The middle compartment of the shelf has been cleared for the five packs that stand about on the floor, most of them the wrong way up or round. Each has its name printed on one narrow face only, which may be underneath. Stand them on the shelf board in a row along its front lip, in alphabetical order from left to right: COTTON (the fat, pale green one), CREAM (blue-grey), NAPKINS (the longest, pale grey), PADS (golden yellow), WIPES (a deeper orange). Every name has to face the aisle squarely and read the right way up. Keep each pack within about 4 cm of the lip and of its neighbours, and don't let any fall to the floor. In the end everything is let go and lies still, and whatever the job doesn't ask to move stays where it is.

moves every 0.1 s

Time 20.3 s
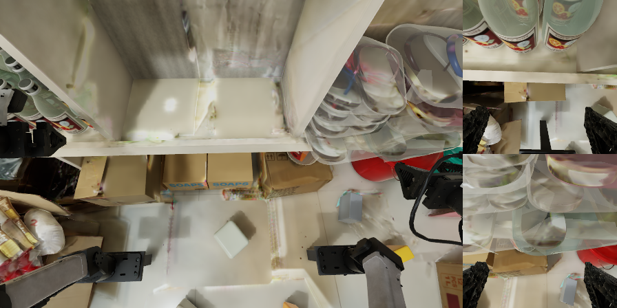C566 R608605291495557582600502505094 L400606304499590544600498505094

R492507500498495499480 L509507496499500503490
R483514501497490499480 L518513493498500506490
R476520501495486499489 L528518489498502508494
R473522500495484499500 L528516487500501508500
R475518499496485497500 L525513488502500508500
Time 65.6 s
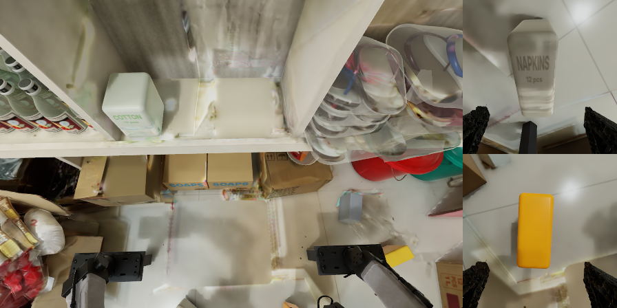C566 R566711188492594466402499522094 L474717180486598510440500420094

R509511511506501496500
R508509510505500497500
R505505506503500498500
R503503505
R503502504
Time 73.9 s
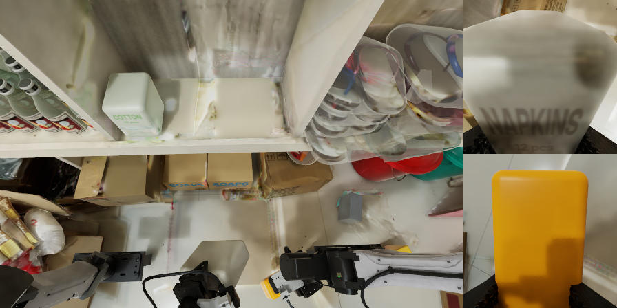C566 R550684227475592471458517589043 L493653236529571564540552424054

R488463513491507506490 L511435538512487474490
R489463512492507507490 L510436536512488474490
R490460515491508508490 L510430540513486472490
R491457519491510508490 L508425544514484470490
R491463512492506507490 L507434535512487474490
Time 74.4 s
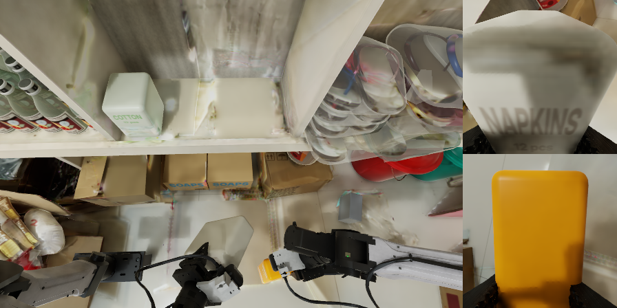C566 R549675237468590472476521595043 L496640248530560574559550436053

R491460513493506508490 L504430537513486472490
R493458515492508509490 L501428539514485472490
R494451523492512510490 L499421545515482469490
R492458515494507511490 L499430536514485472490
R493457513494506511490 L497428535514485471490
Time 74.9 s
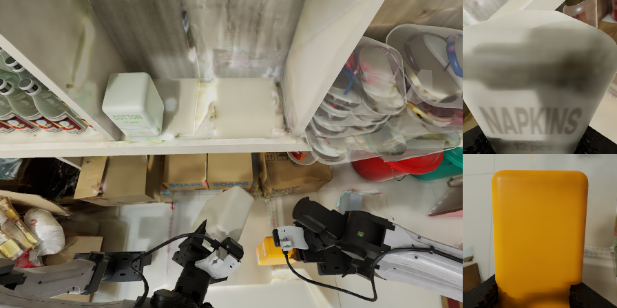C566 R548666248460588476493523597043 L497627261527548584575544451053

R495460512494506511490 L496429534514485471490
R494457518496509512490 L495426539514482469490
R491463512498504512490 L495433530512486471490
R490466506499501512490 L496437523512488472490
R491472499498498511490 L495438525512487471490
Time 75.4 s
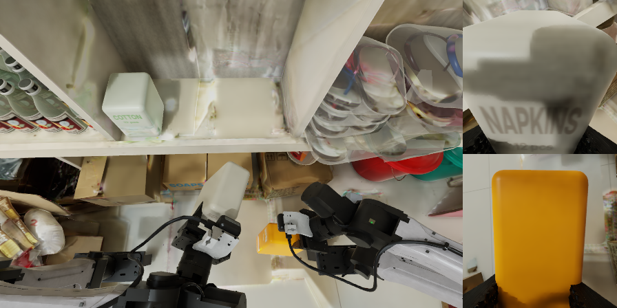C566 R549660254455587479504525597043 L497619270521539589585538463053

R491475497498498510490 L494433534512483469490
R490476497499497510490 L493434534512483469490
R489476497499497510490 L492436537513481470490
R489475497499497511490 L493444535513482472490
R489475497499497511490 L493448535513482473490
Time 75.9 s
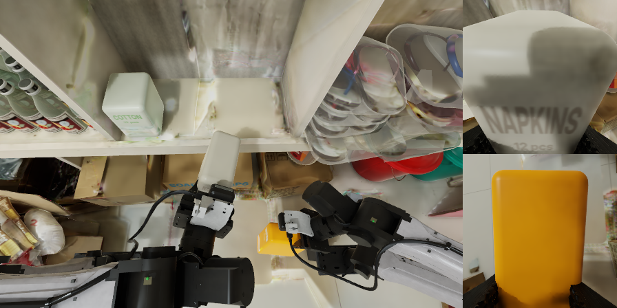C566 R549659254454586479504526596043 L496607283511531594595523481053

R490479497499497510490 L495456526512485476490
R493486496499497507490 L495462522511487479490
R497494496498498503490 L495464520511489481490
R500499497 L494465520510488482490
R500500499 L494464519510489483490
